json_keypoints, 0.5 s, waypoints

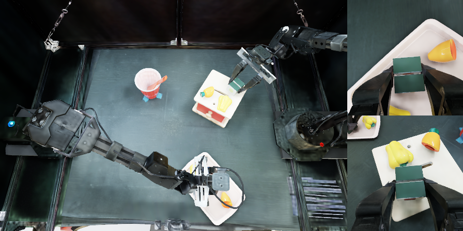R 142 -202 138, -51 63 -58, 77 64 2, 37. L -175 -136 31, 1 -71 -71, -100 1 -3, 37. Camera -206 7 778, 35 2 -94, 1 -100 -1
{"right": {"points": [203.8, -277.9, 207.3, 120.5, -220.4, 136.9, 164.2, -183.7, 138.2]}, "left": {"points": [-177.0, -51.3, 116.5, -203.6, -135.7, 30.7, -146.9, -136.2, 32.3]}}

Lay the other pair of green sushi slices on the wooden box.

{"right": {"points": [199.5, -280.6, 201.7, 110.9, -226.9, 131.8, 164.8, -182.3, 132.8]}, "left": {"points": [-177.9, -49.5, 110.3, -211.2, -132.7, 23.2, -141.2, -132.8, 24.6]}}
